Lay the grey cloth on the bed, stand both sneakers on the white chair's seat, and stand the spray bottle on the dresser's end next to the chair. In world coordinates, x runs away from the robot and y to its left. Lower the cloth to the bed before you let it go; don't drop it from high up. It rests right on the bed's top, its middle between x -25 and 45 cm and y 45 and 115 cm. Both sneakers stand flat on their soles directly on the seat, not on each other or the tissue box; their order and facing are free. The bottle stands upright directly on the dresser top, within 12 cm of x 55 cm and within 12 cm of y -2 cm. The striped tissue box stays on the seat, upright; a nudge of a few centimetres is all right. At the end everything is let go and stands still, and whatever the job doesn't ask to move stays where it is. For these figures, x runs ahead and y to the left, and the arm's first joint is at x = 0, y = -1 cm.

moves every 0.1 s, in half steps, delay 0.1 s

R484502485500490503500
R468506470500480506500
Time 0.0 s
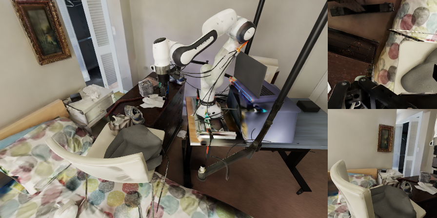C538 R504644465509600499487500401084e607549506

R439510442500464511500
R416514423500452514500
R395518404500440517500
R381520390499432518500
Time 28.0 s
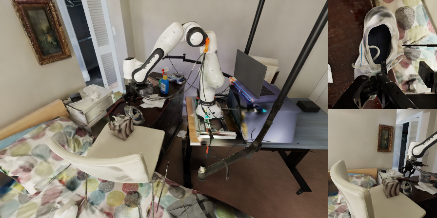C538 R439683499493599492433489427049e545557505

hold
hold
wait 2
R498526496500502500500
R500552492500506500500
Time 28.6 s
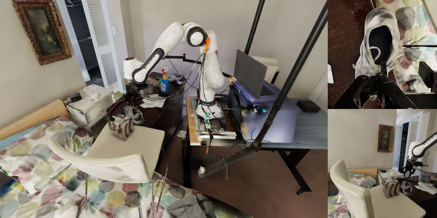C538 R439683499493599492433490427049e544557505

R498582487500508500500
R491606486501512501500
R484612488503510503500
R481608491503508503500
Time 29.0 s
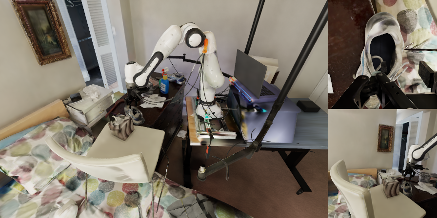C538 R442694497494600492431490429049e541560503

R477600492502506504500
R474594495
R472580495
R470572497
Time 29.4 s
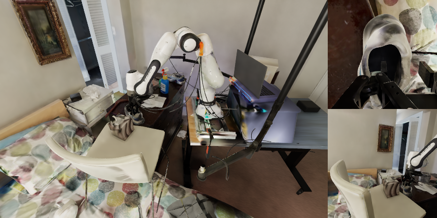C538 R442707496494600493429491430049e534565501

R470550497
R469532498
R470520499500498503460
R472514498500498503460
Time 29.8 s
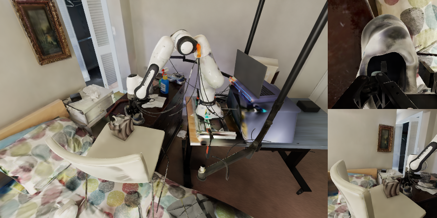C538 R441711496494600493429491431047e531568501

R474512498500498503460
R477514498500498503463
R482516499500500503471
R489516506501500501480
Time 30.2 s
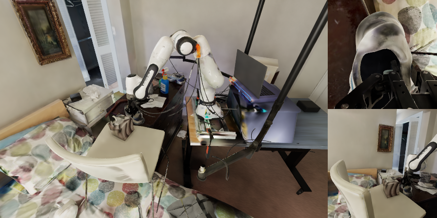C538 R439711495493599492429489430016e530568501

R493514507501500501485
R493514507501500501485
R493514507501500501485
R493514507
R493514507
R493514507
R493514507
R493514507
R493514507
R493514507
R493514507
R493514507
R493514507
R493514507
R493514507
R496488507
R499464507
R510424504501496501490
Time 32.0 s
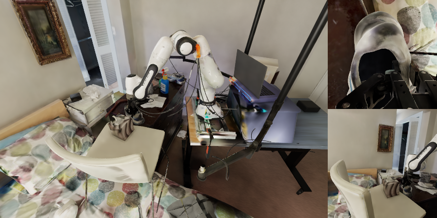C538 R439711495493599492429489431015e531567501

R521384498503492500490
R548346485501468499490
R576324472500446497490
R601316460500432497490
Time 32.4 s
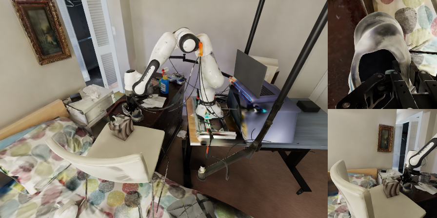C538 R439697493493599491438489422015e538562503

R618320457501424496490
R623326454503422497490
R623332454503420497490
R615344452501420499490
